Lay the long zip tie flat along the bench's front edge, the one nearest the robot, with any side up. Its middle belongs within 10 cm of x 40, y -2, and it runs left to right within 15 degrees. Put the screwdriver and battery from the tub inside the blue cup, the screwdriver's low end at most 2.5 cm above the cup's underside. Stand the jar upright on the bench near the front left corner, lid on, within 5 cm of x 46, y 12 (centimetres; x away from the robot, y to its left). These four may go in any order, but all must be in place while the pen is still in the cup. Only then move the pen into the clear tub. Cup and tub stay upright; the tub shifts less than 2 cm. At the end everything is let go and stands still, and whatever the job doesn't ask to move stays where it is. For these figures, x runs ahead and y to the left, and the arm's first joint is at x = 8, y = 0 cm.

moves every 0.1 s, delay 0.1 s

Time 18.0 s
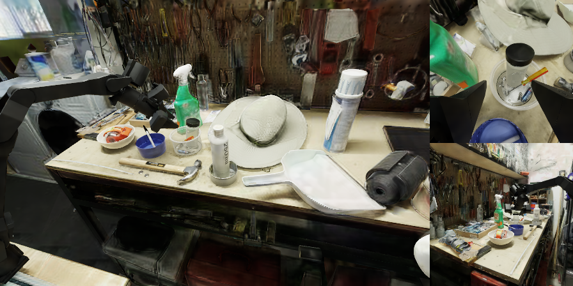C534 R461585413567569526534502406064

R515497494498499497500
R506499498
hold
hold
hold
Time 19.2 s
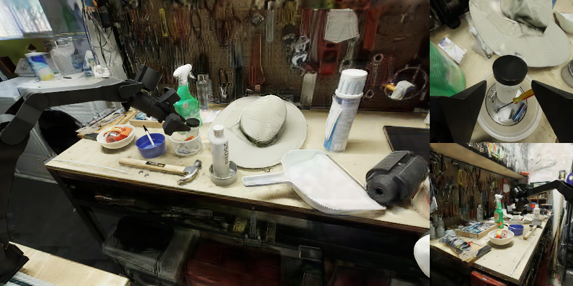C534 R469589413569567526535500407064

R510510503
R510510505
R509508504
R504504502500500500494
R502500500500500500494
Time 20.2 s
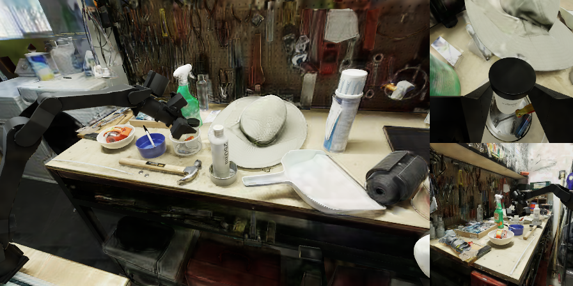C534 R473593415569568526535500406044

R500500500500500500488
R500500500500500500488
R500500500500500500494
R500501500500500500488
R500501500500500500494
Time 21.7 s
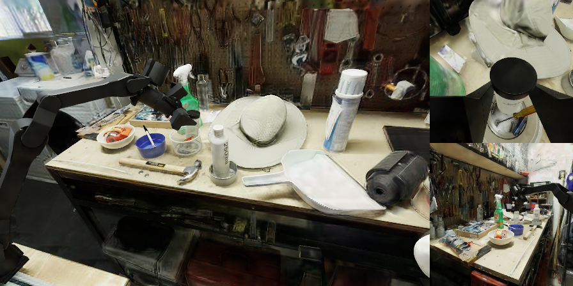C534 R474584415569567526535500406042

R500482499
R500481499502500498500
R501489499
R500489500502500498500
R498485498502500498500
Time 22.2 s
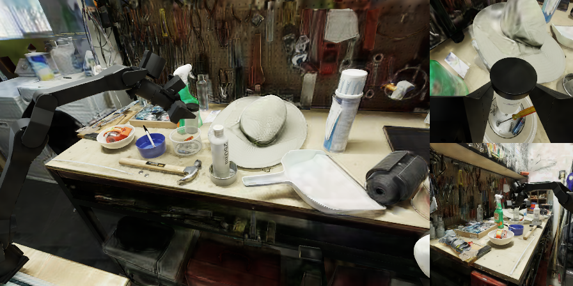C534 R475578415570566527535501406042

R497482498502500497500
R497480497503500496500
R498486498502500497500
R499491500
R500495500
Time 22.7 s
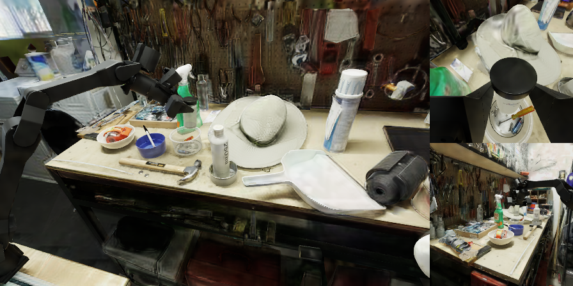C534 R474572414573562529535503406042

R500497500
R500497500
R500498500
R500498500
R500497500
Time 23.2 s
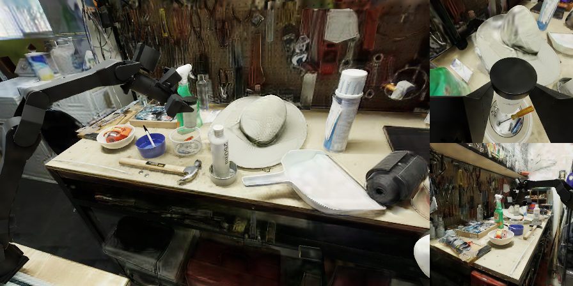C534 R474572414573562529535503406042

hold
hold
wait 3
R497500502
R490499507500497500500
R478498515500493500500
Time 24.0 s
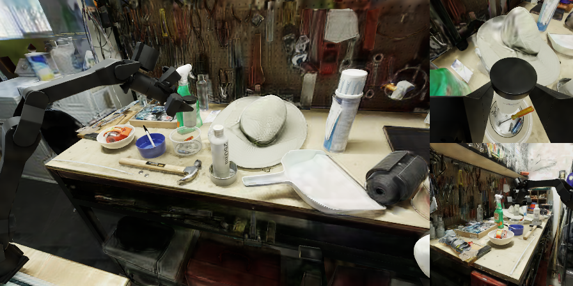C534 R472571415573562530536502407042

R466497522500489500500
R454496526500487499500
R445496527500485499500
R436498528500482499500
R427499526501480499500
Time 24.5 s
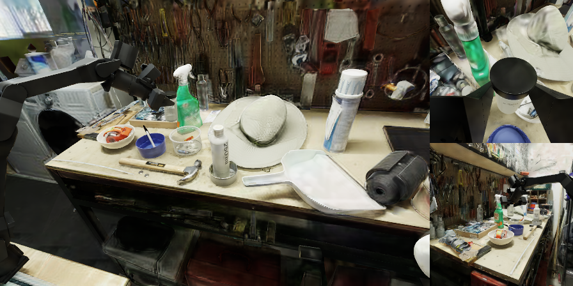C534 R449569427564561546557502418042

R421502521501479498500
R417504515500478498500
R414506509500477498500
R414509502501477498500
R416512495501477498500
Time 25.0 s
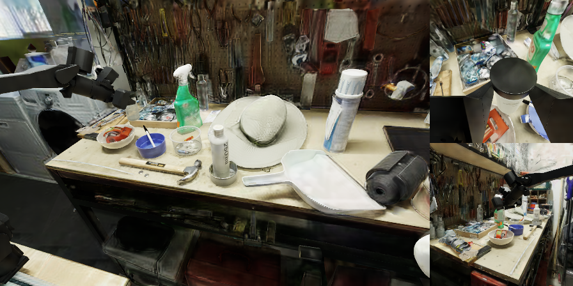C534 R407570434543559568584502446042

R420514489501477498500
R424514483501478498500
R431517480501479499500
R439517478501481499500
R448517477502483499500
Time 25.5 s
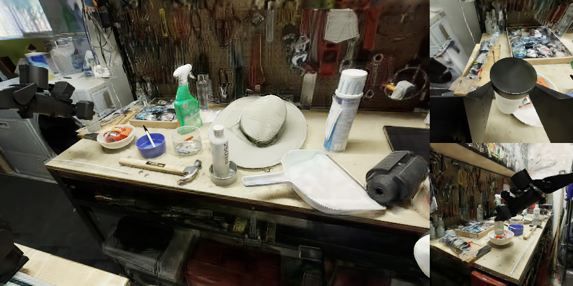C534 R368578425514556581598500483042

R457515478502486498500
R466513481501488499500
R476510486500491499500
R487505492501495500500
R495501497
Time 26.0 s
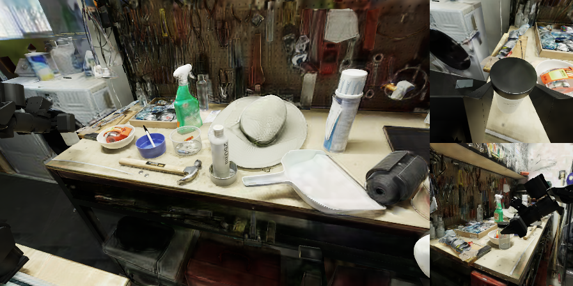C534 R355583417502555584600499498042

hold
hold
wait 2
R500506500
R500512500
R499515501
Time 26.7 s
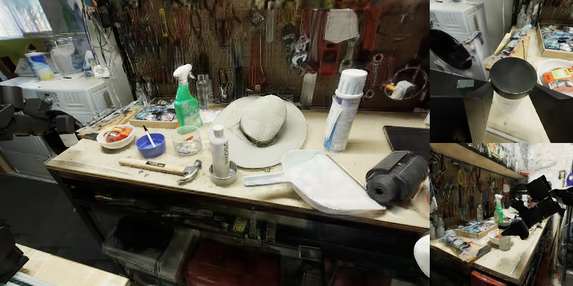C534 R355585417502554584600499498042

R499511501
R499511501
R500514500500500499500
R500516500
R500510500
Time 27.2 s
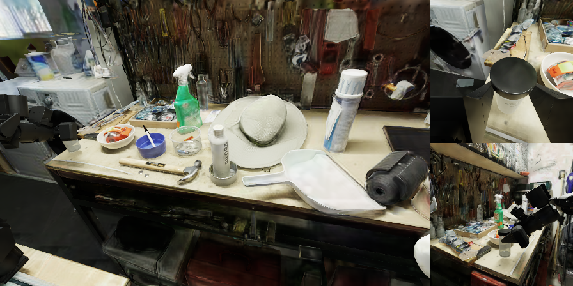C534 R355592417502554584600499498042

R500507501
R500508501
R500507500499501500527
R500503500499501500526
R500500500500500500518
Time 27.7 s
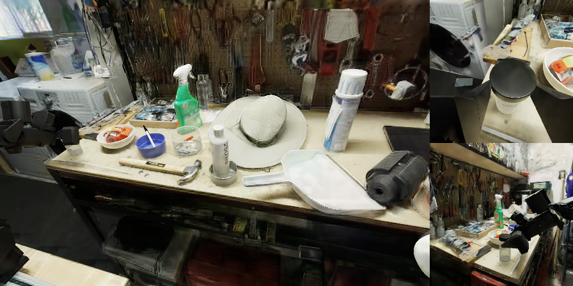C534 R355594417503554584600498498070

R500500500
hold
hold
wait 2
R500496496
R500492492
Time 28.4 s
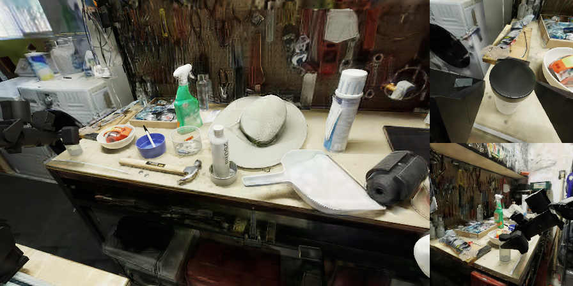C534 R355594417503554584600498498068

R500489490
R500489489
R500493493
R500490496
R500488496
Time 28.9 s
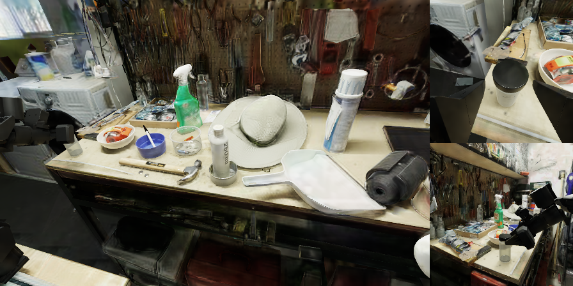C534 R355589413502554584600498498068

R501485495
R501485495
R501485495
R500486495
R500486496
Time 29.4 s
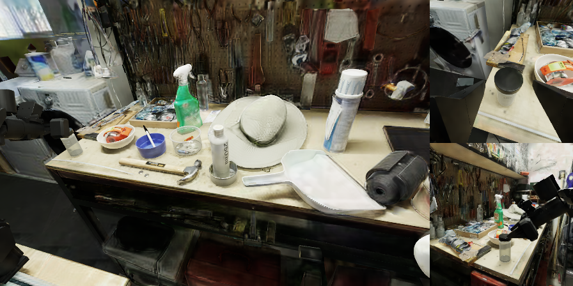C534 R355582411502554584600498498068

R500485496
R501484497
R501490498
R500496499
hold
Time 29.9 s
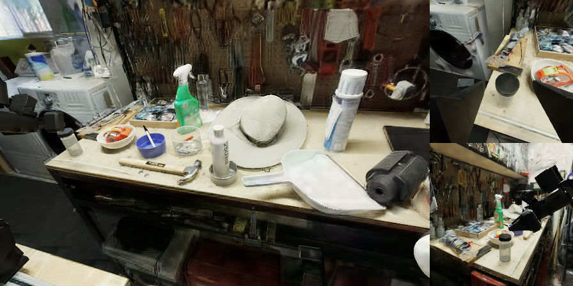C534 R355577410503554584600498498068

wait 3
R503499501500501501500
R509497505499505503500
R519495511498510506500
R529495515496516508500
R539494518495521511500
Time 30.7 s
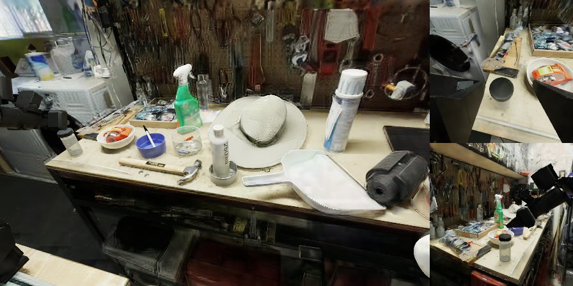C534 R361575413509557582599504486068

R548493521495525513500
R556495521496529514500
R564497519497533515500
R571500515497535516500
R577503511499537516500
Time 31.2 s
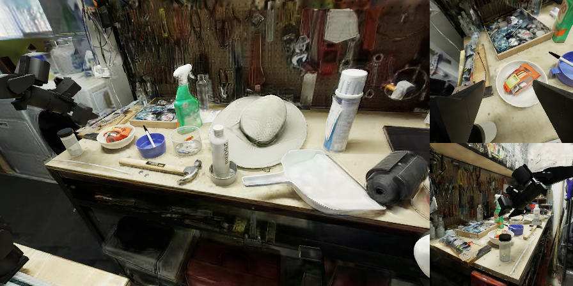C534 R390574423534568565574523437068

R581506505500538515500
R582509498501539514500
R581512491502538513500
R579515484503538512500
R574518479503536510500
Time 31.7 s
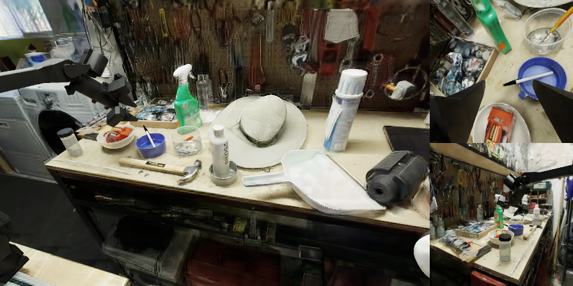C534 R431579420553577536513534407068

R567519474503533508500
R559518473503530507500
R550516473502526505500
R539514476502521504500
R527511481502515502500
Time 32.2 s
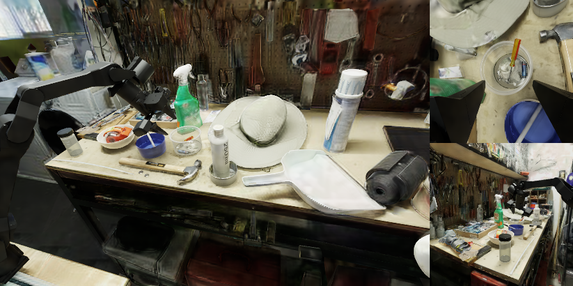C534 R458588407556582510462536415068

R516507488501509501500
R506504495500504501500
hold
hold
hold
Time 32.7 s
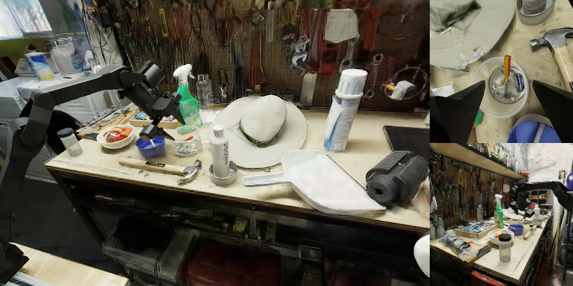C534 R462590404556582506455536418068

hold
R504505501500500500460
R508509501500500500460
R510512501500500500465
R510511500500500500487
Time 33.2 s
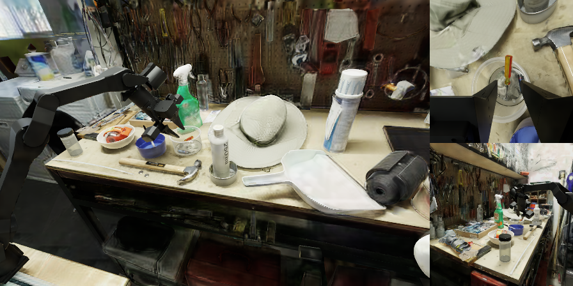C534 R464593404556583506455536418011

R507508500500500500507
R507509500
R508511501
R509513501
R507509501
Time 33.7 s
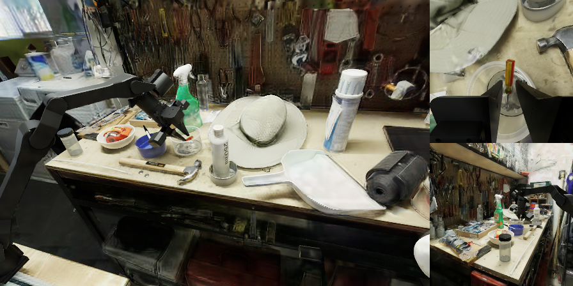C534 R468598404556583506455536418019

R503504500500500500482
R501501500500500500481
R500500500500500500491
R500500500500500500492
R500500500500500500492
R499494500500498497492
R499488500499495495492
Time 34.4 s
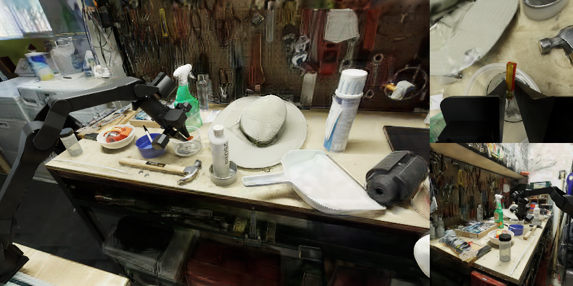C534 R469599404556582506456537418009

R499487500499494495492
R498489500498491493492
R497493500496487490492
R497495500495485489492
R497494500495485489492
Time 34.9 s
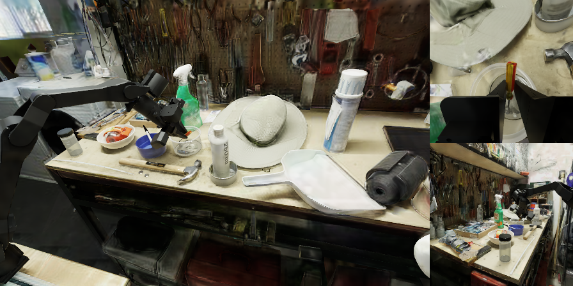C534 R468594405565574515478537410009

R497495500494485489492
R497496500494485489492
R497497500495485489492
R497496500495485489492
R498496500495485489492
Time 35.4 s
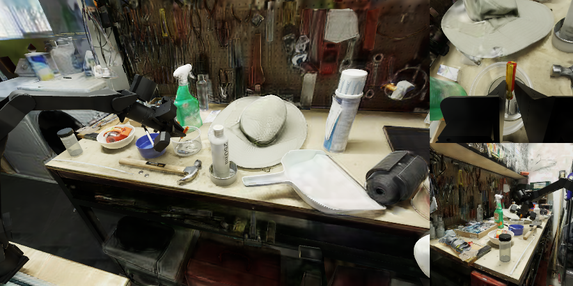C534 R467592405572563528509532406009

R497496500495485488492
R497496500496484488492
R497496500495485489492
R496496500495485489492
R496496501495485489492
